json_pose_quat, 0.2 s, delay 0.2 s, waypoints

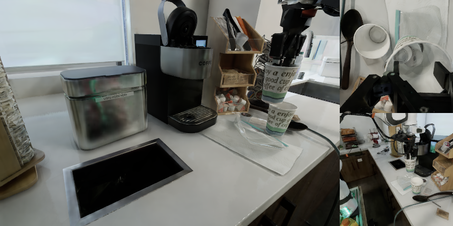R 502 -94 246, 2 0 -100, 1 100 0, 55. Camera 261 474 334, 74 -53 -42, -57 -82 3
{"arm": {"position": [0.502, -0.094, 0.246], "rotation": [0.012, 0.006, 1.000, 0.001], "gripper": 0.055}}

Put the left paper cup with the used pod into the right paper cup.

{"arm": {"position": [0.497, -0.162, 0.247], "rotation": [-0.002, 0.001, 1.000, -0.004]}}
